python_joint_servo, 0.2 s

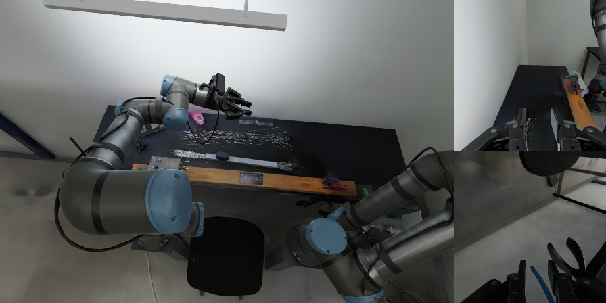R joints -144 -136 -162 14 139 132, 159 -412 -80, 51 58 -64, 0 74 68, 31. L joints -83 -81 -126 -65 23 93, 420 -23 299, 8 -92 -37, -100 -9 0, 37. Camera -176 13 1028, 48 3 -87, 9 -100 2
right.servo_j([-2.521, -2.366, -2.819, 0.237, 2.430, 2.307])
right.gripper.move(0.031)
left.servo_j([-1.446, -1.414, -2.202, -1.140, 0.410, 1.619])
left.gripper.move(0.037)

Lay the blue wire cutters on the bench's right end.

right.servo_j([-2.461, -2.468, -2.818, 0.401, 2.442, 2.396])
left.gripper.move(0.036)
